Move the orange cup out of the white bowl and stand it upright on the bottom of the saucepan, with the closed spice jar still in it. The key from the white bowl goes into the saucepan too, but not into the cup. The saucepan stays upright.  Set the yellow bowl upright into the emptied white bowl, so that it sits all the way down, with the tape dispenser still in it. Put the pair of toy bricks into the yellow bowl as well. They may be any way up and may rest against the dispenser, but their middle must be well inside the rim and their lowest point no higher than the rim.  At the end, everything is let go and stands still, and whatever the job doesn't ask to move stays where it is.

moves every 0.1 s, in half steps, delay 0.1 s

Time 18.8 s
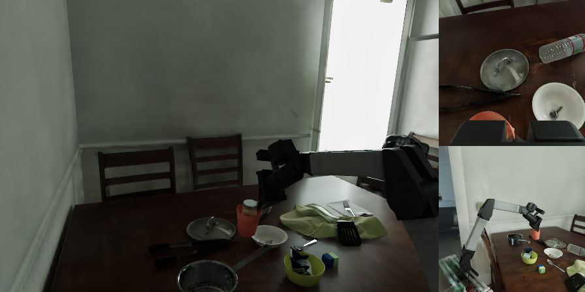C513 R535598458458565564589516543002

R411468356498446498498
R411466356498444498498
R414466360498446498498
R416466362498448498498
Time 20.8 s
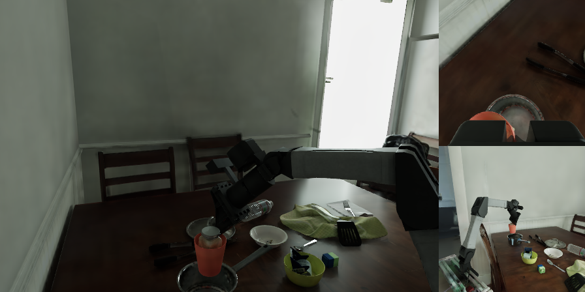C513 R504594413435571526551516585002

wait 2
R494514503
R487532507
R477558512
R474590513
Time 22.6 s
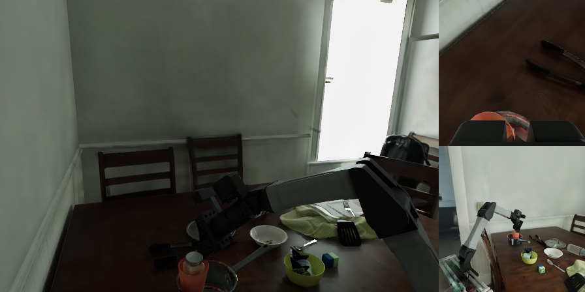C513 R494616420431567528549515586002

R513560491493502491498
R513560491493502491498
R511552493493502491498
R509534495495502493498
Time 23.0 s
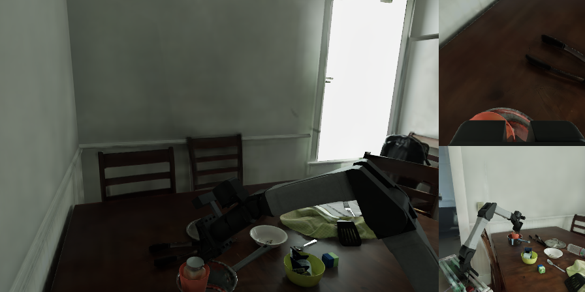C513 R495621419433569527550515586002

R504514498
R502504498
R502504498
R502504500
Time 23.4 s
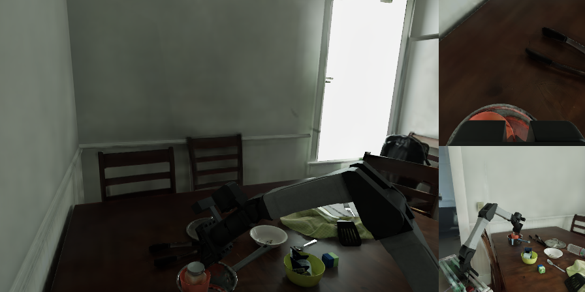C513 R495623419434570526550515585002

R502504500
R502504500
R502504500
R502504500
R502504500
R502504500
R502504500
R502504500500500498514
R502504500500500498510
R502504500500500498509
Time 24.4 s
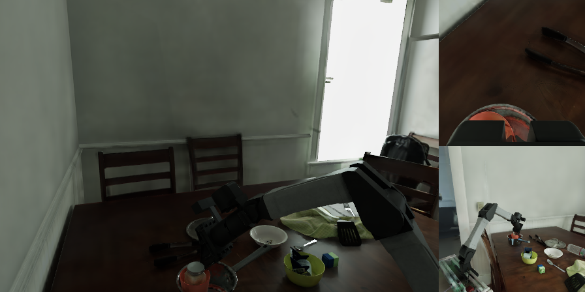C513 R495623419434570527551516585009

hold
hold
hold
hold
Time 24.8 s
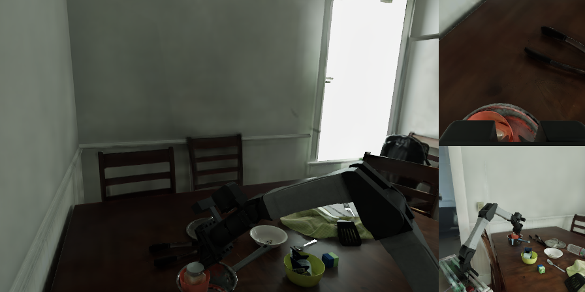C513 R495623419434571527551515585012

hold
R500478500504500504500
R500458500505500507500
R500414500510500515500
R500368500516500522500
R500340504521500528500
R499320510523500533500
R512352521519508526500
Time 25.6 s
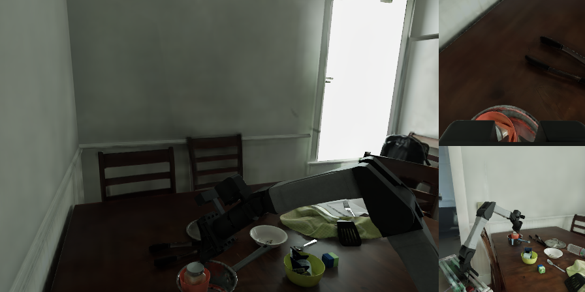C513 R495614418431566529550515585012

R525394535514516518500
R549438566509530509524
R574462596505544507524
R603476627506558503512
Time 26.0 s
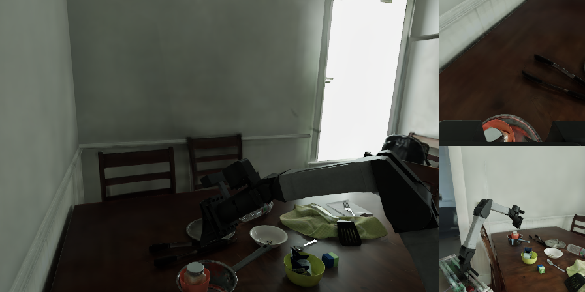C513 R498605422430561536554514583031

R616484641504568502500
R616492643506570501500
R612506640504572500500
R610524638502574498500
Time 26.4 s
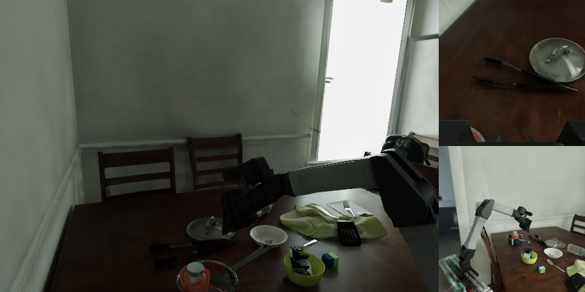C513 R515607442447564556578511562036

R608534642500578496500
R606532642504578498500
R604522644508578499500
R604522640508576499500
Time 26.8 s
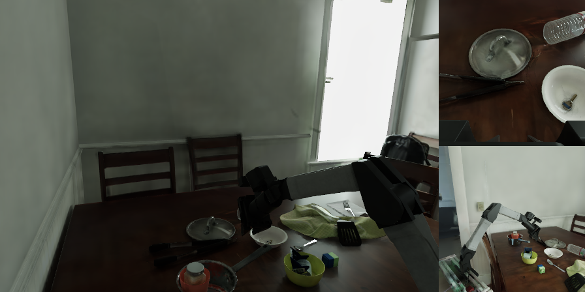C513 R531620461475569568596506529036

R604526638508572499500
R594522624510564501500
R583516609512554503500
R561500585512542503500
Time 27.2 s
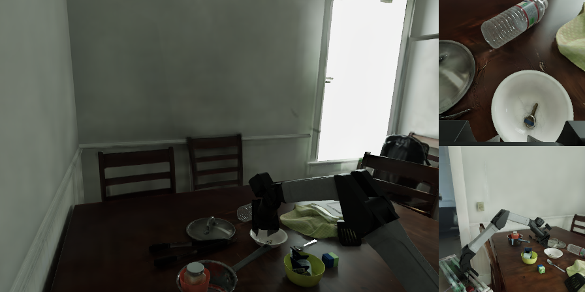C513 R546631479503571571600500495036

R541486567514530505500
R523472547514520505500
R513466533511512507500
R511464527511508507500
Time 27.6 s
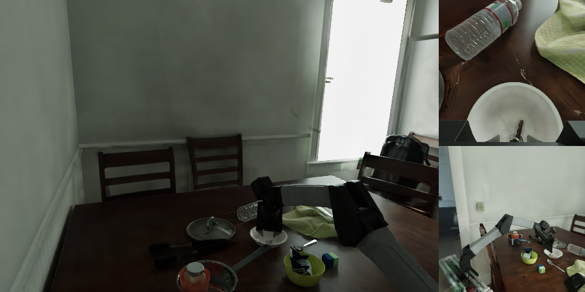C513 R552635486514570570598499482036

R509466525509506507500
R512470523510506505500
R510468523510506505500
R510472519508504505500
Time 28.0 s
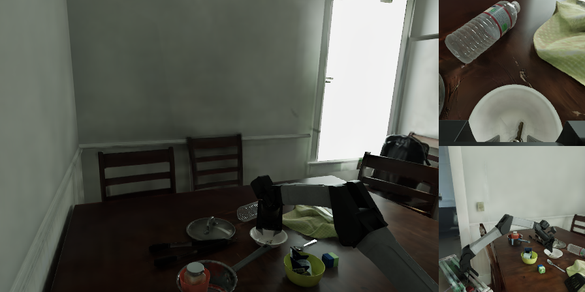C513 R552634486514569571598500481036

R506478517506502505500
R503486508
R496490504
R494494499
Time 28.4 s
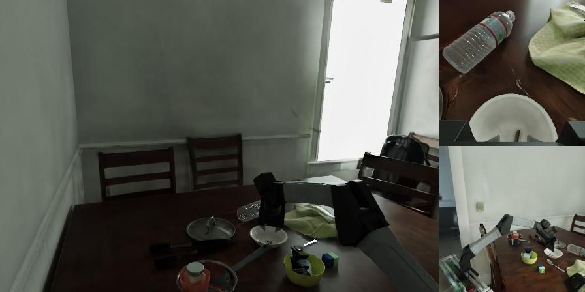C513 R554632489515567572598502479036

R494496499
R494494499
R494494499
R494496499
R494496499
R496496498
R496496498
R496498498
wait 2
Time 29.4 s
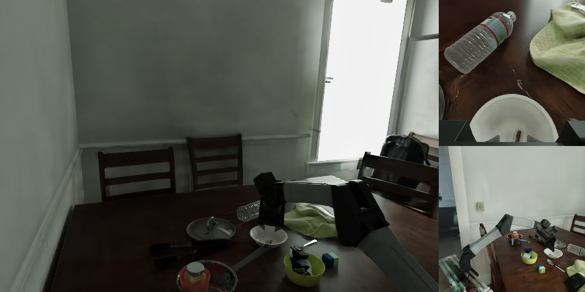C513 R554631489514567573598503479036

R500512502498500498500
R500526502
R500534504494500495500
R500552500491500493500
R502552498491500493500
R507550495493500493500
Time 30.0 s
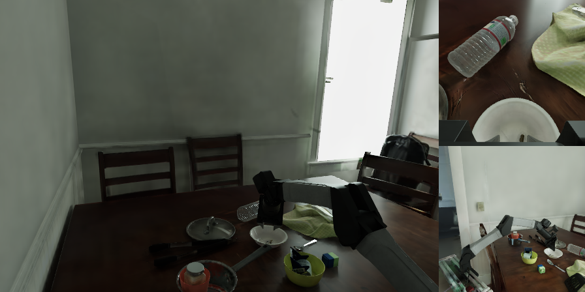C513 R553631491513567573598503479036

R507540493492500495500
R507536493492500495500
R507536493492500495500
R505534492492500495500
R505532492494500495500
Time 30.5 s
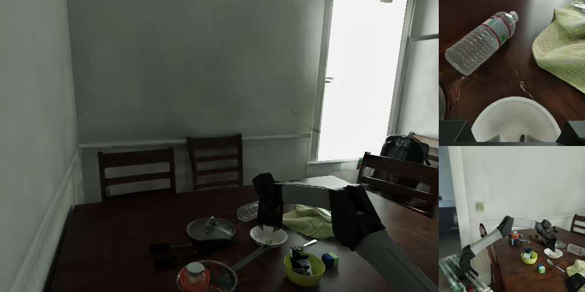C513 R553633490514568572598502479036

R503524494
R502510498
R504508498
R504508498
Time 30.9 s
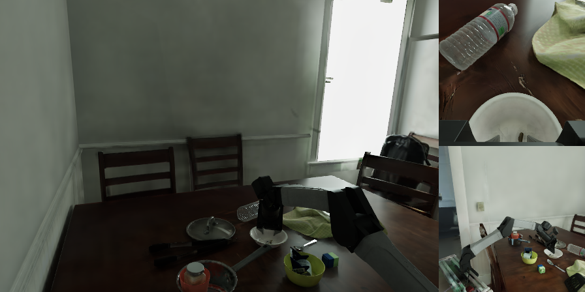C513 R553636490514569571598501479036

R502508498
R502508496
R504506496
R504506496
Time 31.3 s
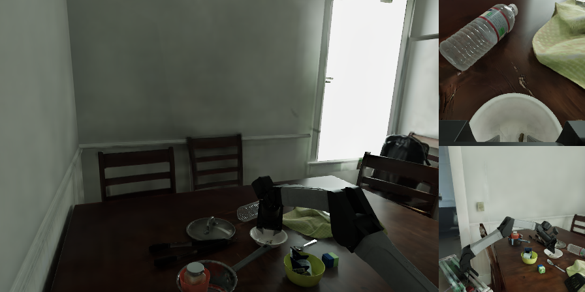C513 R553636490514569571598501479036

R502504498
hold
R502496502
hold
R500496502
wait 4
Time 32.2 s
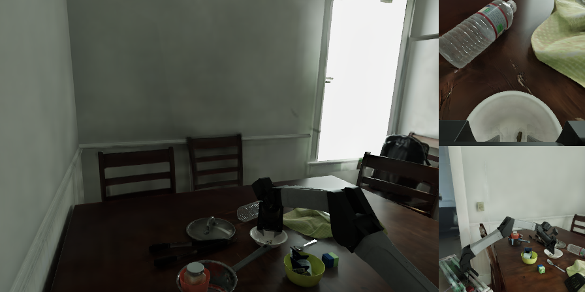C513 R553637490515569571598500479036

hold
R500508498498500500500
R500520496496500498500
R503530494
R503536494494500497500
R503532492494500497500
R503534490492500497500
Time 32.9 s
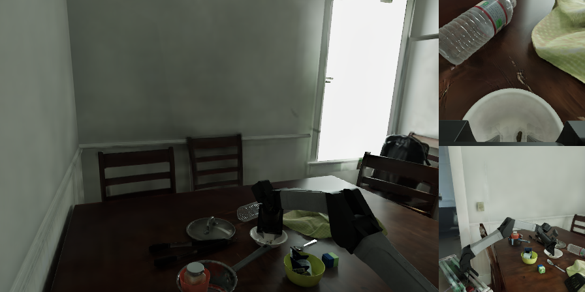C513 R554640489516570570598499479036

R503522492
R501512494
R500512496496500498495
R501512494496500498495
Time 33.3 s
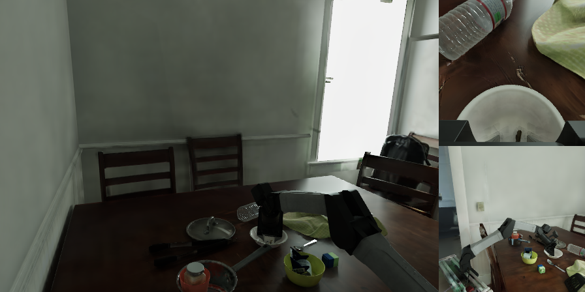C513 R554642489516570569598498479035

R500512496496500498495
R500512496498500500495
R500512496498498500495
R501512494498498500495
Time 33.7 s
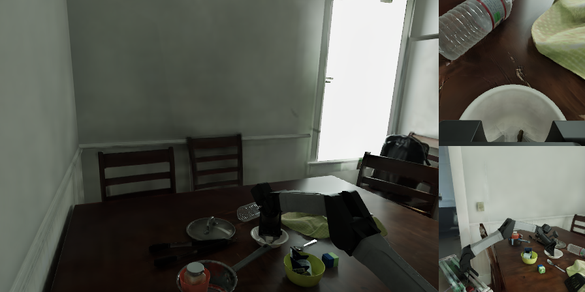C513 R554642489517570569598498478024

R501512494496498500495
R501512492496498500495
R503512492496498500495
R501512492496498500495
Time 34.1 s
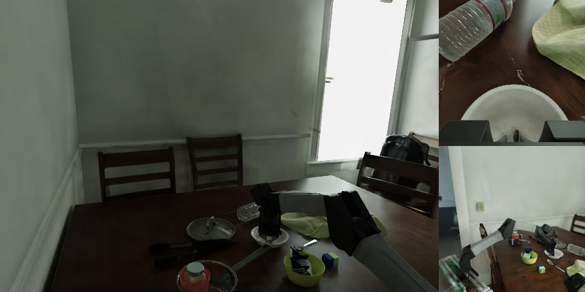C513 R554642489517570570598498478015

R501512490494498499495
R505510488494500497495
R505510490494500499495
R505510490494500497495
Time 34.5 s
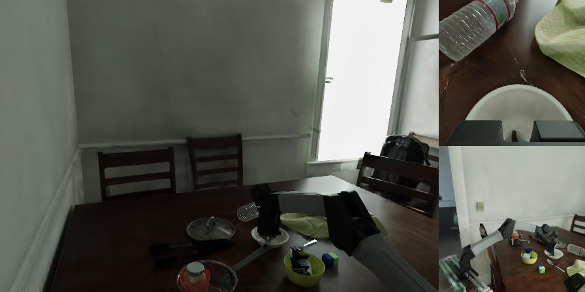C513 R553642489516569570598499479005

R505510490494500499495
R503508494496500500495
R498498504502500502507
R493488513508500505500
R492464515511500507500
R492442515513500507500
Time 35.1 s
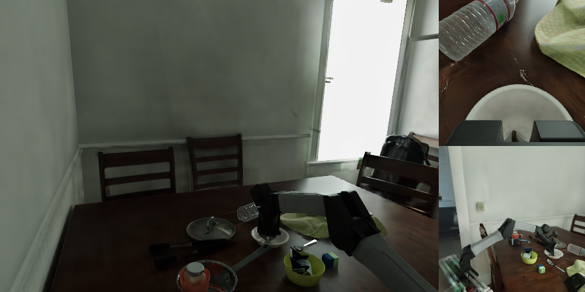C513 R553642489516569570598499479005

R490402519519500512500
R488362523525500515500
R485336529530500517500
R482310536536500520500
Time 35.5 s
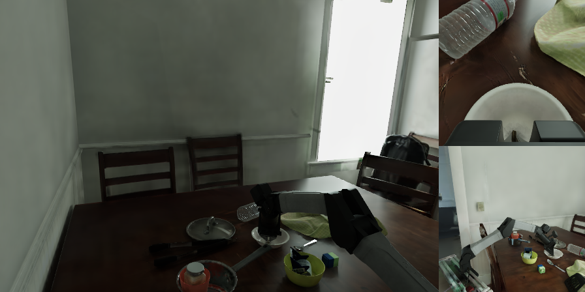C513 R553641488515570570598499480005

R484308539536502520500
R484320537534502518500
R486346535533502515500
R486360535531502515500
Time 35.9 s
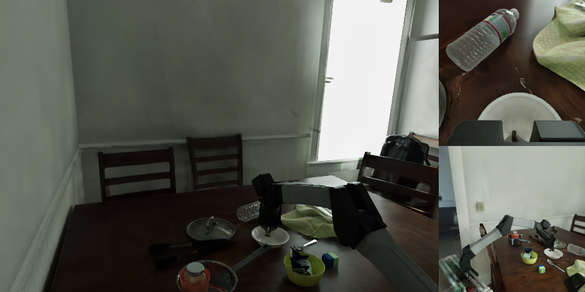C513 R552633489513568572598502480005

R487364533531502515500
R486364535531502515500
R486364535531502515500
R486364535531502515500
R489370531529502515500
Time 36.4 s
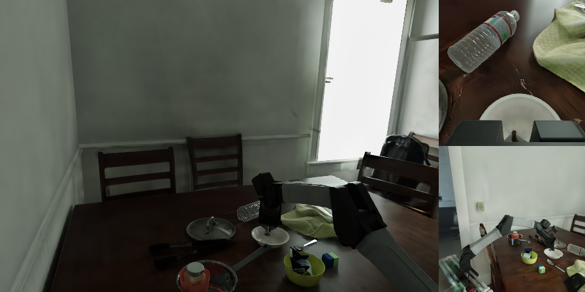C513 R552630490513567574598503480005

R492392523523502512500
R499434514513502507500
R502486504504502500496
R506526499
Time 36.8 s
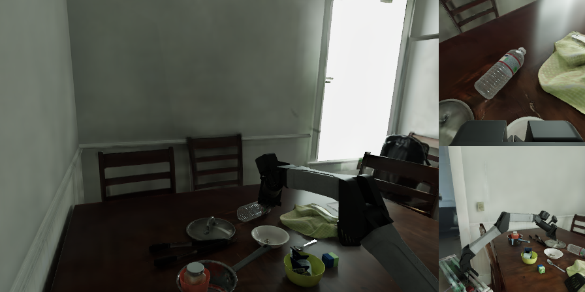C513 R549611494508557582597514481001

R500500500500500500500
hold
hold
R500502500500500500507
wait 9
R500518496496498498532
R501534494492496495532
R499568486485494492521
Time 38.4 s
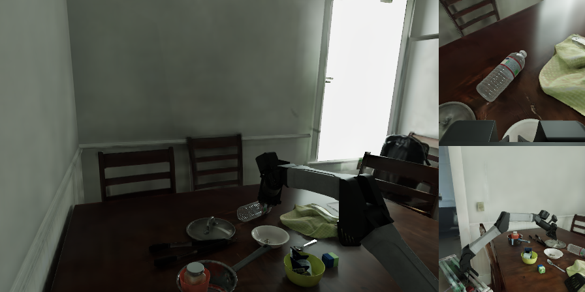C513 R549611494508556583597514481022

R498594482479490488500
R496614479475488487500
R496628479473486485500
R496632477473488485500
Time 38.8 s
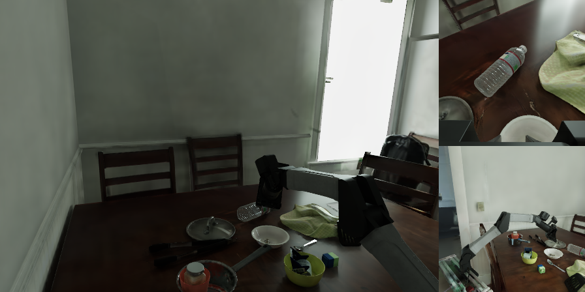C513 R549615493507558581598511483032

R498626478475488487500
R498602480479492490500
R497578486485492492500
R497564490486494495500
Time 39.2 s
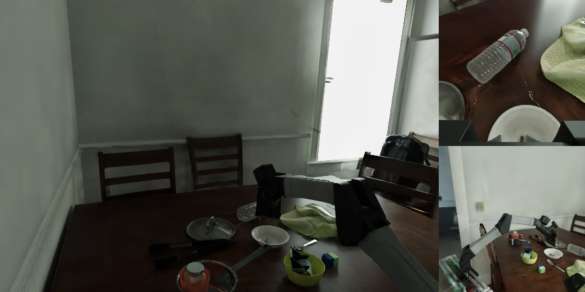C513 R549624492507563577599507486032

R497562490488494495500
R497560490488496495500
R497560490488496495500
R497556490488496495500
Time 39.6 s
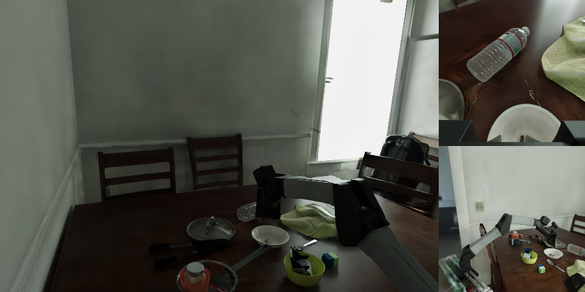C513 R549626491507564577599506486032

R497538492492498497500
R496510498
R496490502
R496486502
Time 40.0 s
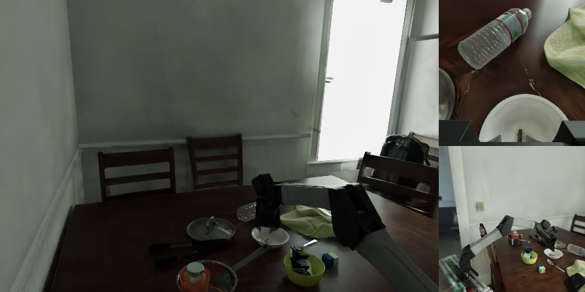C513 R550633490507568573599503487032

R496486502
R498486504
R500486504
R498486504
R498486504
R498486504
R500488504
R500490504
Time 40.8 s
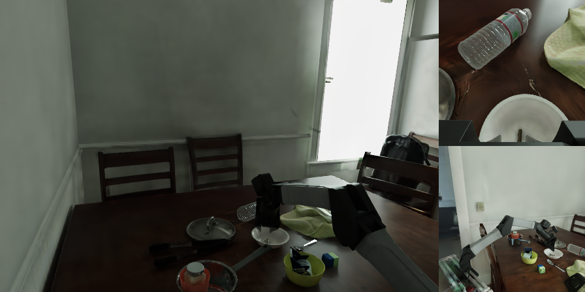C513 R550633490507568573599503487032

R500490502
R500492502
R500494500
R500494500
R502508502498500500500
R504520502496500498500
R504530502
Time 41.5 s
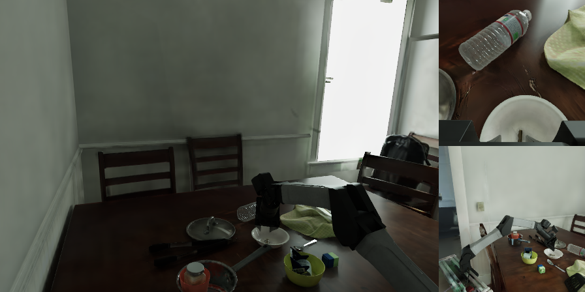C513 R549632490507567574599503487032

R506548501492500495500
R508556497490500495500
R508554497490500495500
R511550495490500495500
